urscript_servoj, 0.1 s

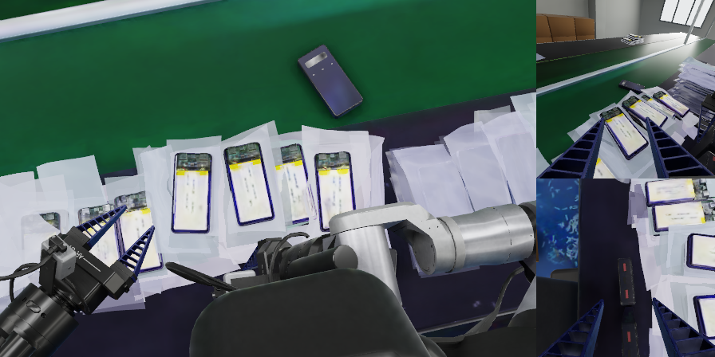R joints -40 -49 63 -140 -47 68 -88, 177 11 151, 1 57 -82, 100 -5 -2, 63. L joints 16 74 -27 -124 21 -20 61, 305 153 236, 63 -75 -19, -74 -66 16, 53. Camera 130 -8 1152, 21 -4 -98, -21 -98 0
servoj([-0.6973, -0.8486, 1.1002, -2.4384, -0.8142, 1.1893, -1.5336]) # right
rq_move(101) # right
servoj([0.2832, 1.2996, -0.4696, -2.1625, 0.3734, -0.3476, 1.0671]) # left
rq_move(124) # left

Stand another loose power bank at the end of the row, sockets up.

servoj([-0.7188, -0.9931, 0.9530, -2.5284, -0.9501, 1.2384, -1.4254]) # right
rq_move(13) # right
servoj([-0.0844, 1.5172, -0.7005, -2.1905, 0.3994, -0.3026, 0.7193]) # left
rq_move(131) # left
